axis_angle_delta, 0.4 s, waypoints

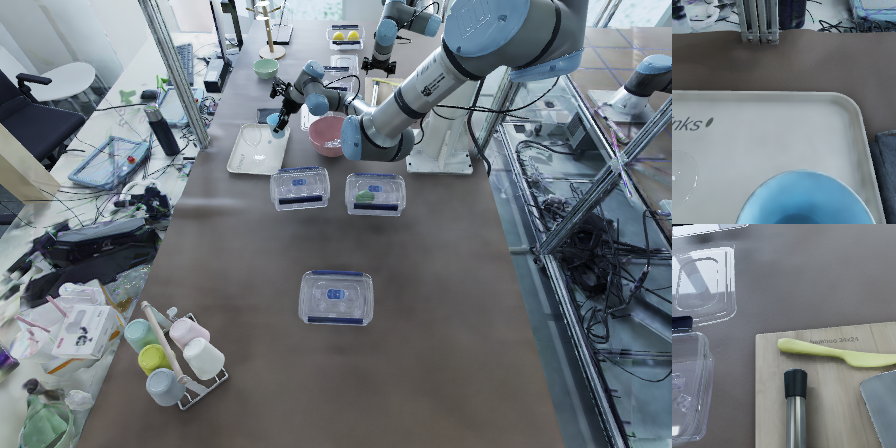R 247 -353 140, 2 -51 -86, -99 10 -8, 88. L 671 -57 79, 57 -1 -82, -2 -100 0, 71. Camera 368 1123 1015, 3 -59 -81, -100 -4 0

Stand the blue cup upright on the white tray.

right position: 0.0 0.0 0.0
left position: 2.4 0.0 -1.9; rotation: -0.60 -0.75 0.28 0.1; gripper: 3.1
